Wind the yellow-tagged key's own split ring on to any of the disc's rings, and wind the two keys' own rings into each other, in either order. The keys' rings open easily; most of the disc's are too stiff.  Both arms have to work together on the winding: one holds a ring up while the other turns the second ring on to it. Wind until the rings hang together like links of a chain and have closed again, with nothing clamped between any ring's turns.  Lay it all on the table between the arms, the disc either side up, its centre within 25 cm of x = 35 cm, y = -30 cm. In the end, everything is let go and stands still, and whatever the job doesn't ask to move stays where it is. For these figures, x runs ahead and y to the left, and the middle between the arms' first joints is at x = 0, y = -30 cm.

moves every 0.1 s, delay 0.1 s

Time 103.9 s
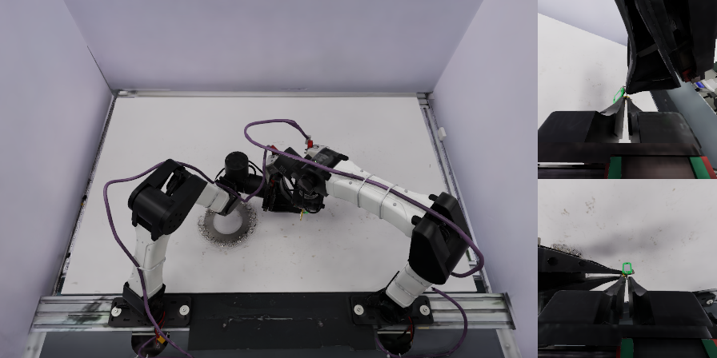C559 R523701356508592538598500479003 L520706355597503477480457412003

R503495495497499500500 L495499504
R503495495497499500500 L495499503
R503495496497499500500 L495499504
R503495495497499500500 L495499503
R503495496497499500500 L495498504
R503495496497499500500 L495496504
R503495496497499500500 L495495504
R503495495497499500500 L494494505
R503495496497500500500 L494494505
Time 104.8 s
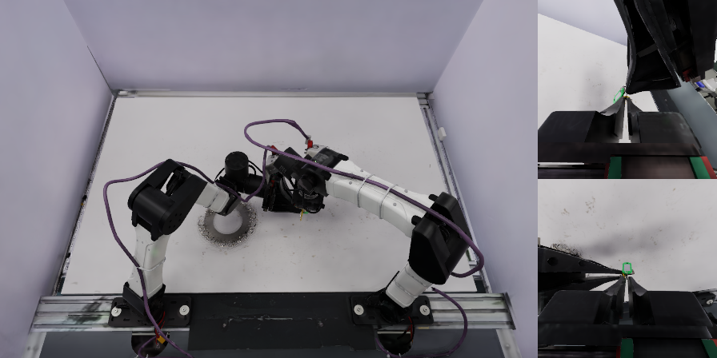C559 R523701356508592538598500479003 L520706355597503477480457412003

R503495496497500500500 L495494505
R503495496497500500500 L495494505
R503495496497500500500 L495495505
R503496496497500500500 L495495505
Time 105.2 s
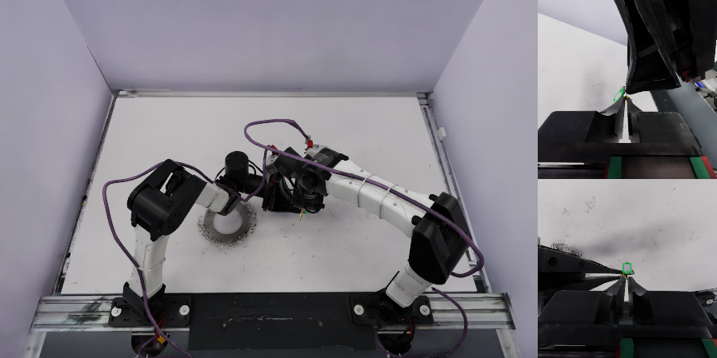C559 R523701356508592538598500479003 L520705355597503477480457412003

R503496496497500500500 L495495505
R503496496497500500500 L495495505
R503496496497500500500 L495495505
R503496496496500500500 L495494505504498500498
R503496496495500501500 L495493505508499500498
R503496496493499502500 L495491505512499499498
R503496496492499502500 L495491505515499499498
R504497496492499502500 L495490505516499498498
R504498495492499501500 L496491505517499498498
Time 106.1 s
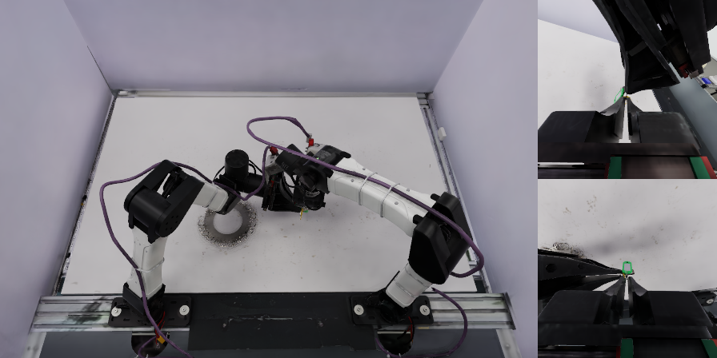C559 R522700357505593536598502479003 L519704355597504476479466408003

R504500495493500500500 L496493504513499498498
R504501494494500499500 L496494503509499499498
R504502493494500499500 L496495503505498499498
R504502493494500499500 L496495502504498500498
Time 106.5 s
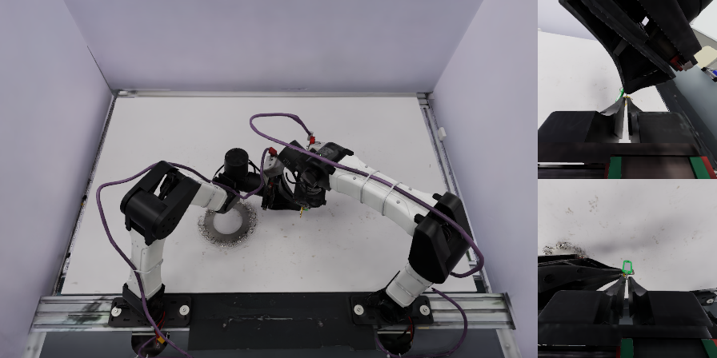C559 R522700357504594535598503479003 L519704356597505476478474406003

R504502493494500499500 L496495502503498500498
R504502493494500498500 L496495503503498500498
R504502494495500498500 L496495503
R504503494495499498500 L496496503
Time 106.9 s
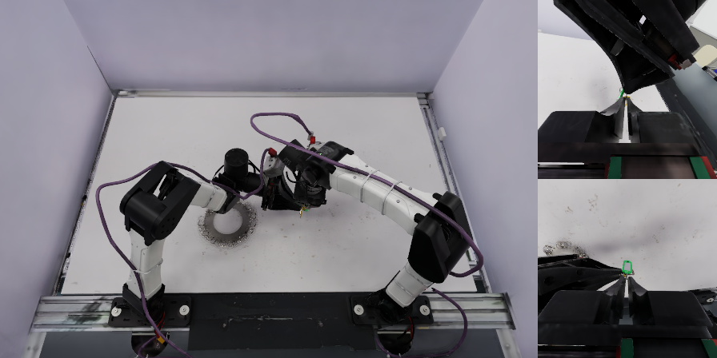C559 R522699357504594533598503479003 L519703355597505476478475406003

R504502494496499499500 L496496503
R504502494497499499500 L496495503
R503502495497499498500 L496495504
R504502495498499498500 L496495504
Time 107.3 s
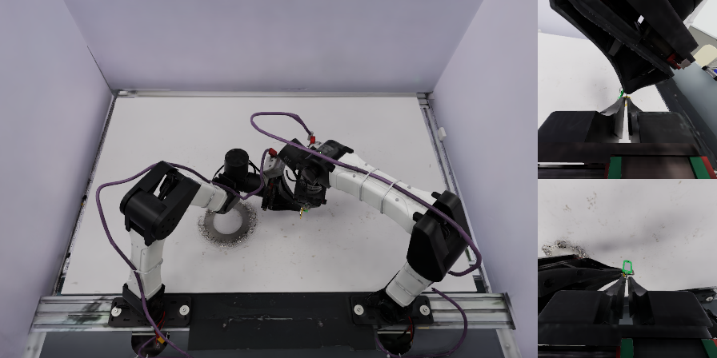C559 R522700357504595531598503479003 L519704355597505476478475406003

R504502495498499498500 L496495504
R504502495 L495495504
R504502495 L494495505
R504502495 L493495505
R504502495 L492495505
R504502495 L491495505
R504502495 L490495505
R504502495 L490495505
R504502496 L491495506
R504502497 L491495506
R503502497 L491495506
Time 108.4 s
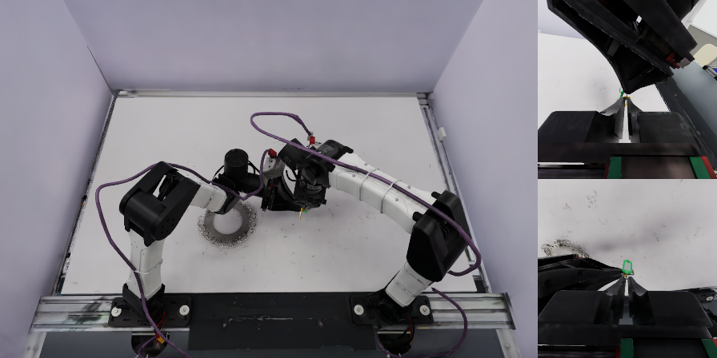C559 R522700356503595531598503479003 L519704355597505476478475406003

R503502497 L491495506
R503502497 L491495506
R503502497 L491495506
R503502497 L491495506
R503502497499500498490 L490494506495498502498
R503502497 L489494506488497503498
R503502497 L488493506482497505498
R503501498 L488493507477497506498
R504501499 L488492508475497506498
R505501500 L487492508473497506498
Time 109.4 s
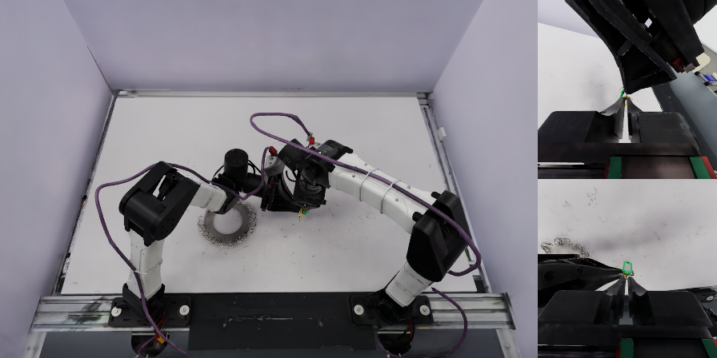C559 R522700356502595530598504480003 L519704354597506476480461410003

R505501500 L487491509473497506498
R506501501 L487491510473497506498
R507501502 L489491512480498504498
R507501502 L490491512486498503498
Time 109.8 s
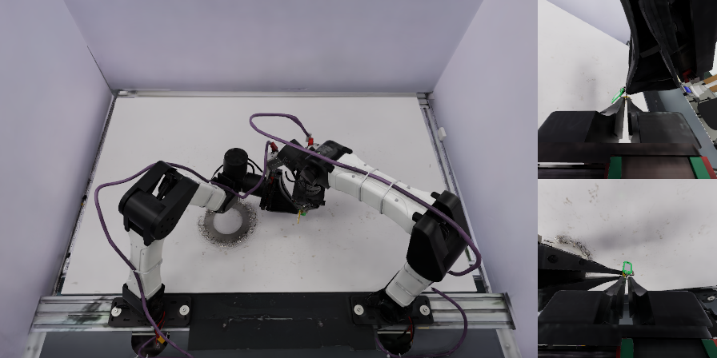C559 R521700355501596529598505480003 L518703353597507477485443420003

R507501502500501497498 L490491512492499501498
R507501502 L490491512496499500498
R507501501 L490491511
R506501501 L490491511
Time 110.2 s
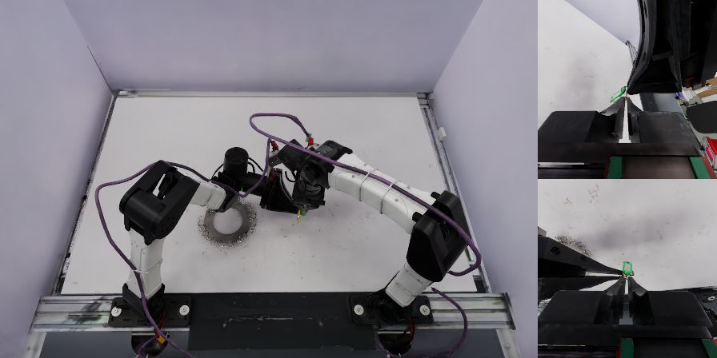C559 R521700355501596530598505480003 L518703353597507478488435425003

R507501501 L491491510
R508501500500501497498 L492491509
R508501500500501497498 L492492509
R507501501500501497498 L492493507
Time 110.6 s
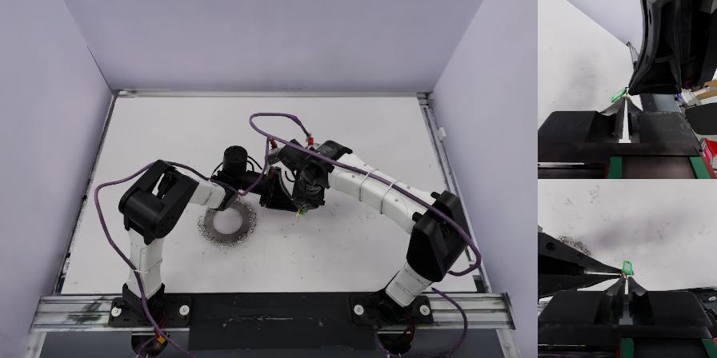C559 R521700355501595530598506480003 L517703355598508480490435425003

R508501500500500496498 L494493501500504498498
R509502499500500496498 L494493499500504498498
R509502500500500496498 L495493499501504498498
R509502499500500496498 L495493500501503498498
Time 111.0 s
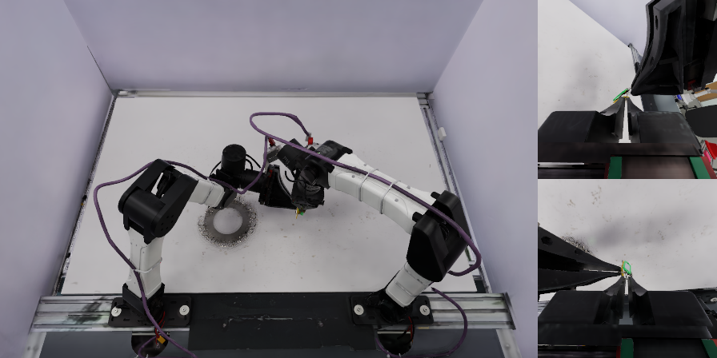C559 R520700356500595530598507480003 L516703357598508481490434425003

R510502499499500496498 L495493499501503498498
R510502499499500496498 L496493499501503499498
R510502499498500496498 L496493499509504497498
R510502499497500497498 L497493498516504496498
R510502499496500497498 L498493498523504495498
R509502498495500498498 L498492497527504494498
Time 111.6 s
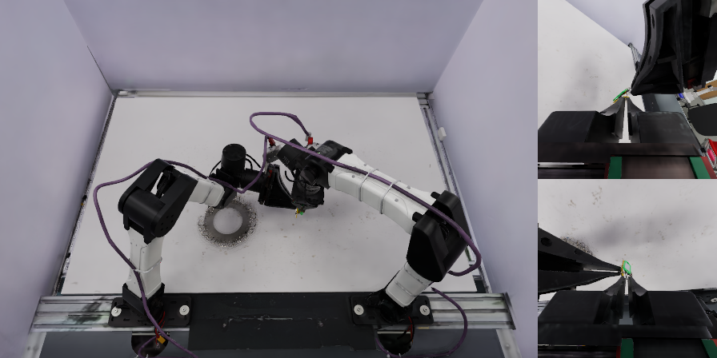C559 R520700356500595530598507480003 L516703357598507479488440421003

R509502498494499498498 L499492497529504494498
R509502498493499498498 L499492495530504494498
R508502497492498498498 L499493494530503494498
R508502496491498499498 L499494492530503494498
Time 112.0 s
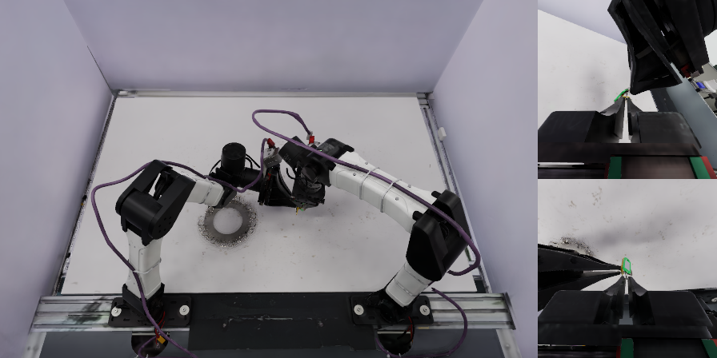C559 R520699356499596529597508479003 L517702358597507479483459410003

R508503495491498499498 L499495492529503495498
R508503496490498500498 L499496492528504495498
R507503497490498500498 L499496492527504496498
R506503497489498501498 L498497492527503496498
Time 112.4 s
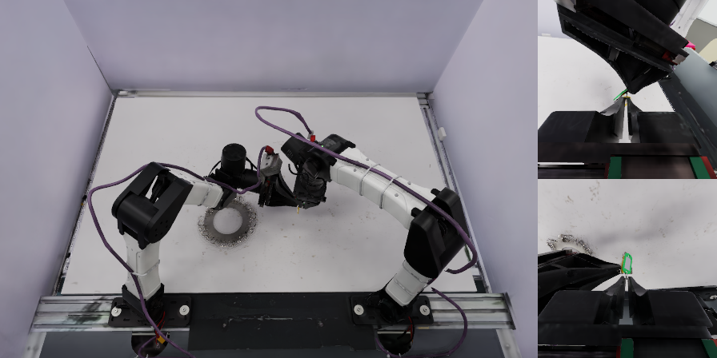C559 R521699356497597523597508479003 L517702358597507478479483404003

R506503496489498501498 L498497492527503496498
R506503496490498501498 L498496492527503496498
R506502497490498501498 L498496492526504496498
R506502497490498501498 L498496492526503496498
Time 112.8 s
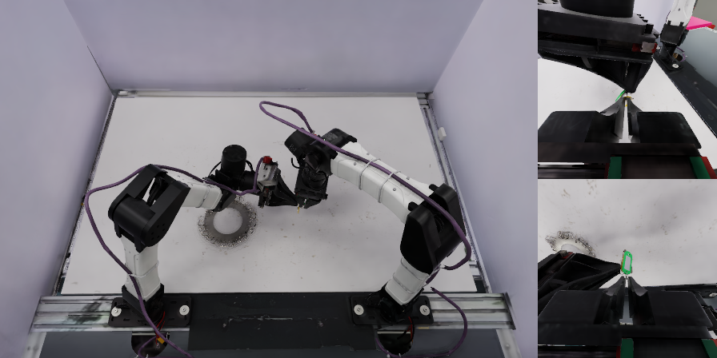C559 R521699356494598516597510479003 L518702358597508477476507403003

R506502497490498502498 L498496492526503496498
R505502497490498502498 L498496492526503496498
R505502497492498501498 L498496492520503497498
R505502497494498500498 L498496493514502498498
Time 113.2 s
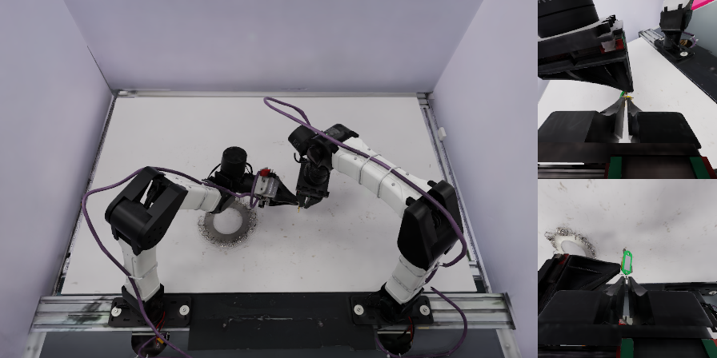C559 R521699356490599510597511479003 L518702358597509476475529408003

R505502497495498499498 L497497493508501499498
R505502497496499499498 L497496492505501499498
R504502497496499499498 L497496492503500499498
R504502496496499499498 L497496492
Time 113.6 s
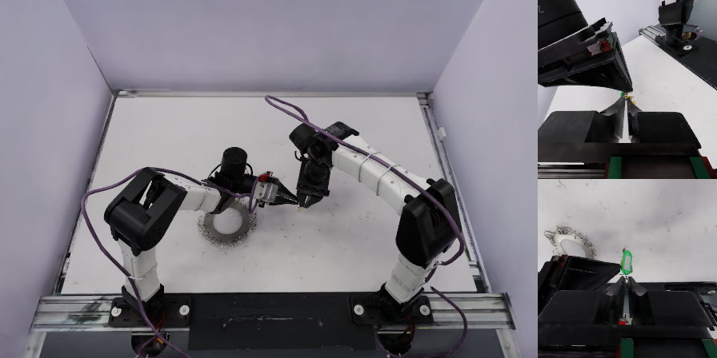C559 R521700356490599507597512480003 L518702358597510476474536410003

R505502498497499498498 L498496494
R506501500 L499496496
R506501500 L499496496
R506501500 L499495496
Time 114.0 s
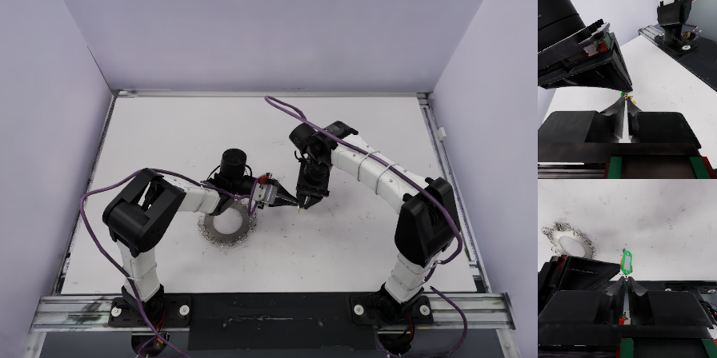C559 R521700356489599505597512480003 L517702357597510476474535410003

R506501500 L499496496
R506501500497500499498 L499495496509501499498
R506501501495500500498 L500495495515502498498
R505502500493500501498 L500495495519503497498
R505502500492499502498 L501496494521503497498
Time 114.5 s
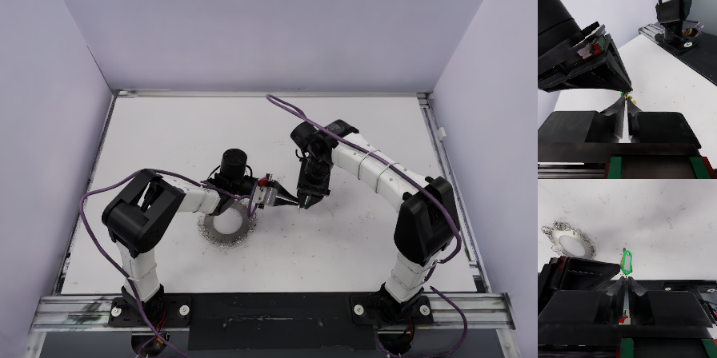C559 R521699356488599503597513480003 L518701357596511476474542413003

R504503500492499502498 L501496493522504497498
R504502500492498502498 L501495493523504496498
R503502500492498503498 L501495493523504496498
R502502501492498503498 L500495493523504496498
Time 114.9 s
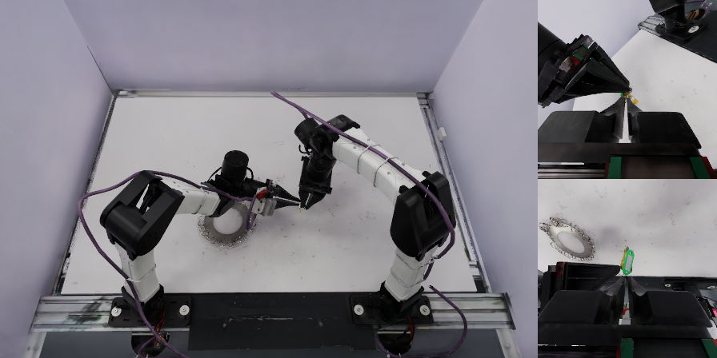C559 R522700356485599494597514479003 L518701357596513476473558423003

R502502501492498503498 L501495493522504497498
R502501501492498503498 L500495493522505497498
R502501501493498504498 L501495493521505497498
R501501501493498504498 L501495493521505497498
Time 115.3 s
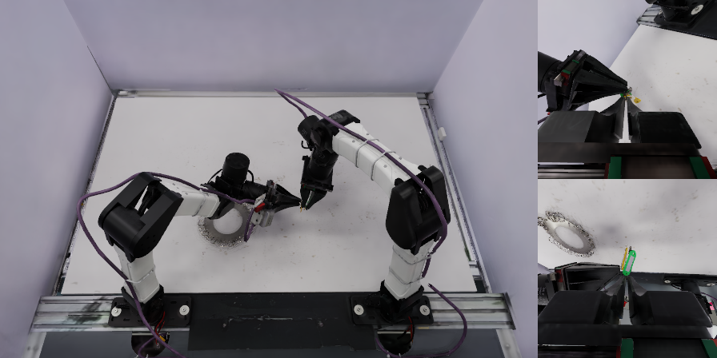C559 R522700356481597486597516479003 L519701357596515475472573437003

R501501501495498503498 L500495493516504497498
R500501502497499501498 L499495493510503498498
R500502502 L499495494506502499498
R500501502 L499495494503501499498
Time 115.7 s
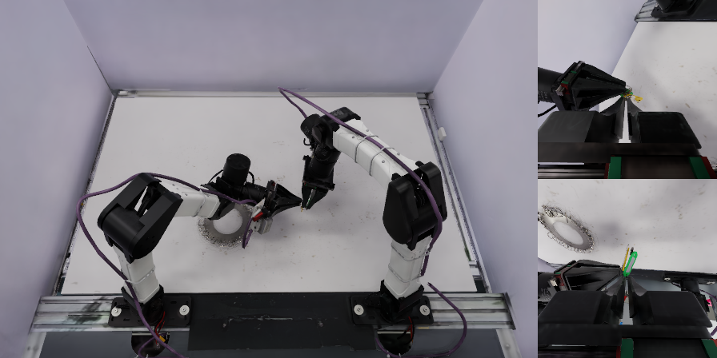C559 R523700356479596480596517479003 L519701356595516474472581449003

R500501502 L499496494
R500502502 L500496494
R501502503 L500496494
R501502503 L500496495
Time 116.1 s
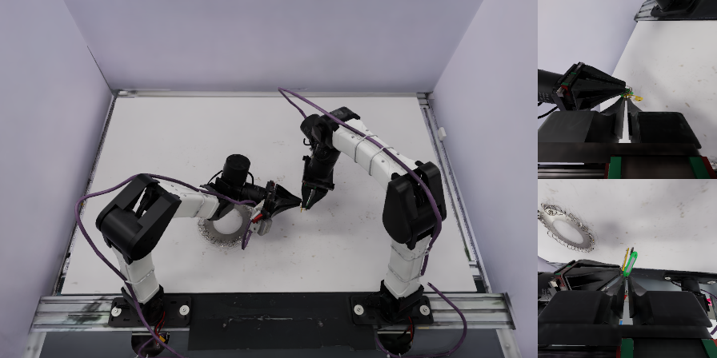C559 R522700355478595479596517479003 L519701356595517475472582450003

R501502504 L500497497
R501502504 L501497498
R501502504 L501497498
R501502504 L501497498
R501502504 L501497498
R501502504 L501497498
R501502504 L501497498
R501502504 L501497498
R501502504 L501497498
R501502504 L501498498
R501502504 L500498498
R501502503 L500498499
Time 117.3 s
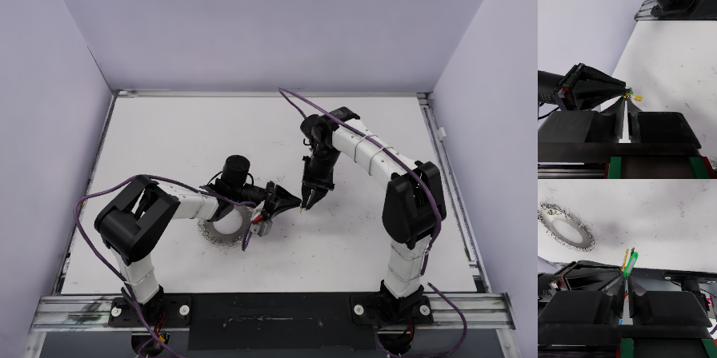C559 R522700355478595479596517479003 L519701356595517475473582450003

R500501503
R500501503
R500501503 L501499499
R500501503 L502499499
R500501503 L503499498
R500501502 L504500498
R500501502 L505500498
R500501502 L505500498
R500501503 L505500498
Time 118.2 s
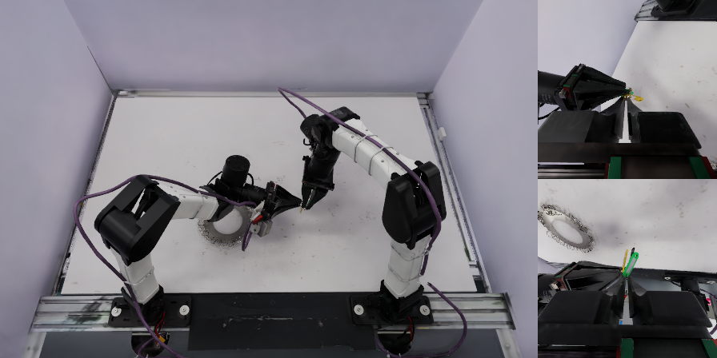C559 R523700355479595479596517479003 L519701355595516475473582450003

R500501503 L505500498
R500501503 L505500498
R500501503 L504500499
R499501503 L503500501
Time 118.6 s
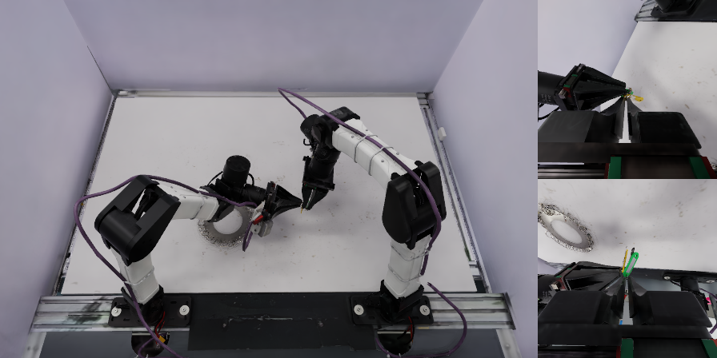C559 R523700355479595479596516479003 L519701355595517475473582449003

R499501504 L502500501
R499501504 L502500501
R498501504
R498501503
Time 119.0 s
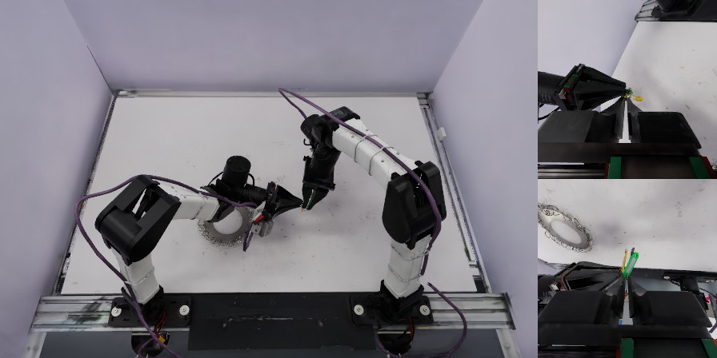C559 R523700355480596479597516479003 L520701355596516475473582450003

R498501503
R497501503
R497501503
R497501503 L501501500
R497501503
R497501503 L502502500
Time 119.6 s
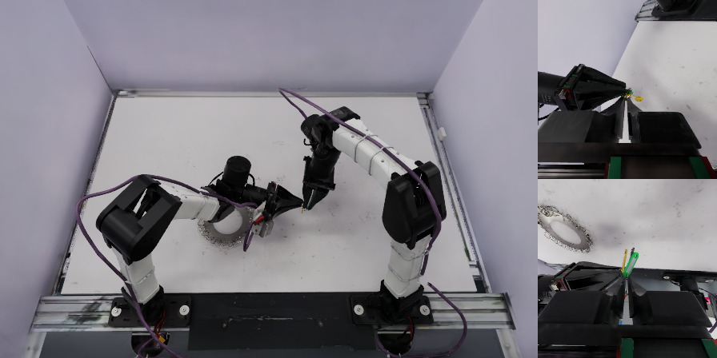C559 R523700355480596479597515479003 L520701355596516475473582450003

R497501503 L502503499
R497500503 L502504499
R496500502 L502504498
R496500502 L502504498
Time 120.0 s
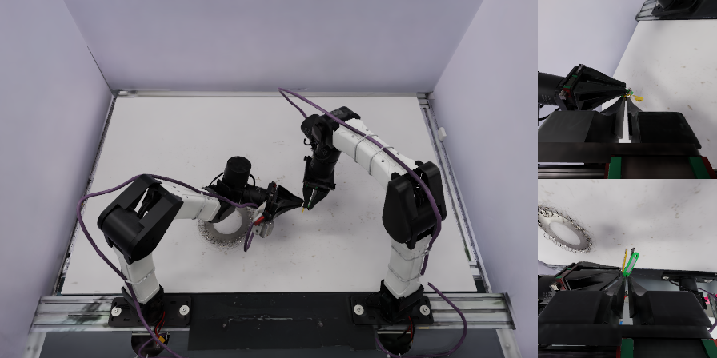C559 R524700355481596479597515479003 L520701356596516476474583451003

R495500502 L501504498
R495500501 L501503498
R496500500 L501504498
R496499500 L501503498
R496499500 L501503498
R496499500 L501503498
R496499500 L500503498
R496499500 L500503498
R496499500 L500503498
R496499500 L500503498
R496499500 L500503498
R496499500 L500502498
R497499500 L500502498
R498500501 L500502498
R498500501 L500502498
R498499501 L500502498
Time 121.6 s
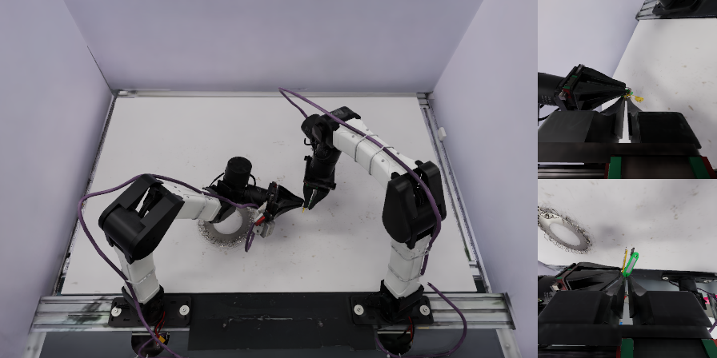C559 R524700356481596480597515479003 L521701356596516476474583451003

R498499500 L500502498
R498499500 L500502498
R498499500 L500502498
R498499500 L500502498
R498499500 L499502498
R498499500 L499501499
R498499500 L499502499
R498499500 L499501499
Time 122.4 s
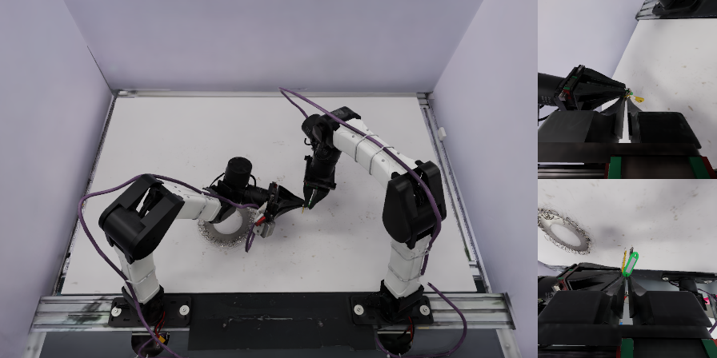C559 R524700356481596480597515479003 L521701356596516476474583451003

R498499500
R498499500 L499502499
R498499500500500501514 L499501499
R498499500500500501507 L498501499
R499499499500500501505 L498501499
R501499498 L498501500
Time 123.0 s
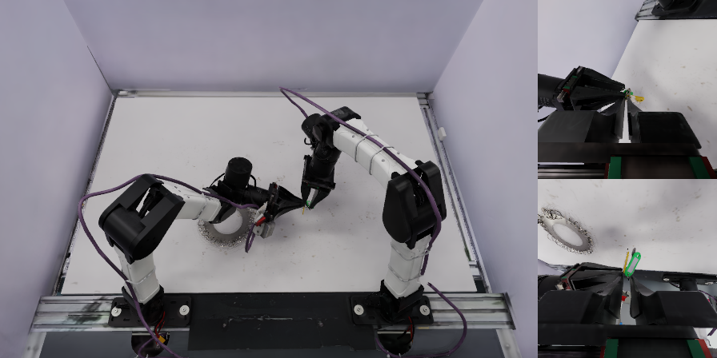C559 R523700357479596480596517479009 L521701355596516476474583450003

R502499498
R502500498
R502500498
R502500498
R502499498
R503500498
R502500498
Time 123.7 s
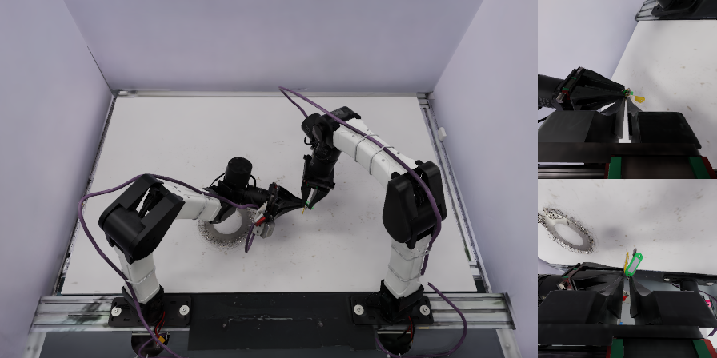C559 R523700357479596480596517479009 L521701355596516475473583450003

R502500498
R502500498
R502500498
R502500498
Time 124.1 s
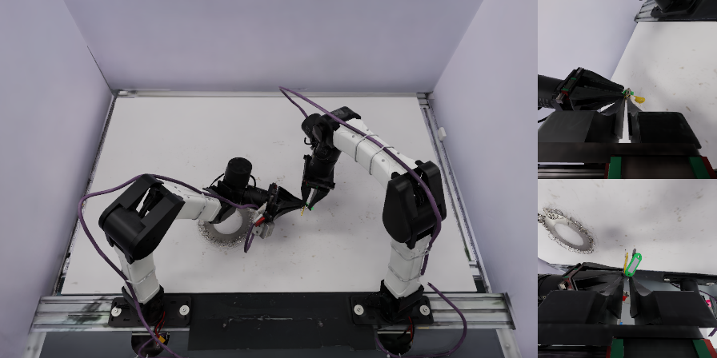C559 R523700357479596480596517479009 L520702355595516475473583450003

R502500498
R502500498
R502500498
R502500498
R502499499
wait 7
R501500499507501498500
R501500498514502497500
R500499498521504495500
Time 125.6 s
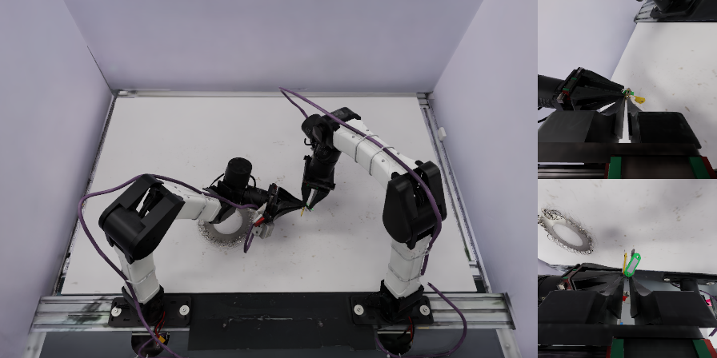C559 R524702355481596482597515479009 L520702354595516474473582450003

R497495503526505496500 L500498502
R496495509529506496500 L501498502
R497499513529508495500 L501498501
R498501514529508495500 L501498501
